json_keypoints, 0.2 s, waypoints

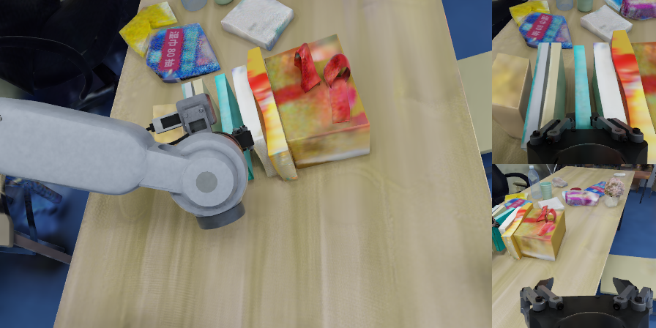R 298 -451 260, 75 30 -58, 37 -93 -1, 90. L 514 -3 119, 65 17 -74, 25 -97 1, 18. Camera 133 -212 710, 46 26 -85, 6 -96 -26
{"right": {"points": [207.8, -487.5, 329.7, 277.8, -400.0, 260.0, 318.4, -502.0, 259.1]}, "left": {"points": [435.3, -22.8, 208.2, 518.4, -21.2, 119.6, 508.9, 15.3, 119.4]}}

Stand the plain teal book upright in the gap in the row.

{"left": {"points": [430.4, -22.2, 203.8, 510.7, -11.7, 114.6, 505.7, 7.7, 114.7]}}
